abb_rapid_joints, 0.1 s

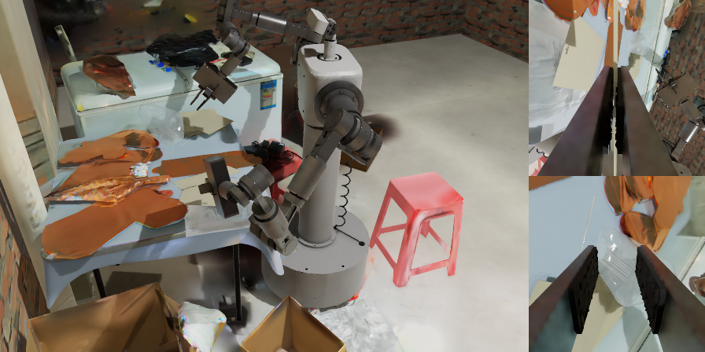R joints 15 83 4 -104 65 102 16, 509 -166 207, 65 -8 -76, 73 -19 65, 27. L joints -128 -64 62 -109 -97 121 -66, 454 437 235, 25 -87 -43, 20 -39 90, 1. Camera 408 1623 1056, -8 -82 -56, -99 10 0
T_ROB_R: MoveAbsJ [14.8,82.9,4.2,-104.3,65.4,101.6,15.9], vmax, fine, tool0;
T_ROB_R: g_MoveTo 26.6;
T_ROB_L: MoveAbsJ [-128.1,-64.5,62.0,-109.0,-97.1,121.3,-65.7], vmax, fine, tool0;
T_ROB_L: g_MoveTo 1.3;

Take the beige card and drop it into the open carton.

T_ROB_R: MoveAbsJ [12.2,83.0,1.3,-106.2,68.0,107.6,25.3], vmax, fine, tool0;
T_ROB_R: g_MoveTo 26.0;
T_ROB_L: MoveAbsJ [-124.4,-59.2,55.3,-107.5,-101.1,127.1,-60.7], vmax, fine, tool0;
T_ROB_L: g_MoveTo 0.0;
